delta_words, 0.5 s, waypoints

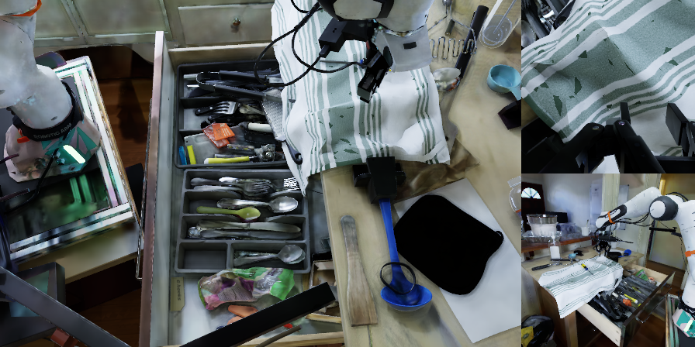R 225 707 557, 2 100 6, 54 -6 84, 40. Camera 808, 0 89 46, 100 0 0

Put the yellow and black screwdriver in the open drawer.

R right 35 down 34 away 131 tipnear 5 ccw 26 tipright 3 close 1
